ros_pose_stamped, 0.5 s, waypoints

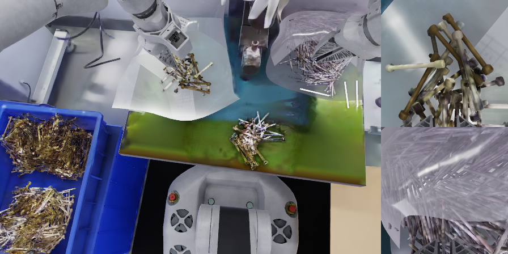R 645 -183 72, 19 33 -92, -26 -89 -37, 10. L 623 187 59, 10 -13 -99, -77 62 -16, 19. Camera 219 50 734, 30 12 -95, 10 -99 -9
right_pose: {position: {x: 0.6447, y: -0.1834, z: 0.0719}, orientation: {x: -0.970, y: 0.145, z: -0.072, w: 0.181}}
right_gripper: {position: 0.0097}
left_pose: {position: {x: 0.6230, y: 0.1871, z: 0.0585}, orientation: {x: -0.427, y: 0.900, z: -0.081, w: 0.016}}
left_gripper: {position: 0.0185}

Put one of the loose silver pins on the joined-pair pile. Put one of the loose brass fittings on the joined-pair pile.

right_pose: {position: {x: 0.6448, y: -0.1814, z: 0.0713}, orientation: {x: -0.970, y: 0.144, z: -0.072, w: 0.182}}
right_gripper: {position: 0.0093}
left_pose: {position: {x: 0.6240, y: 0.1889, z: 0.0575}, orientation: {x: -0.427, y: 0.900, z: -0.080, w: 0.018}}
left_gripper: {position: 0.0174}
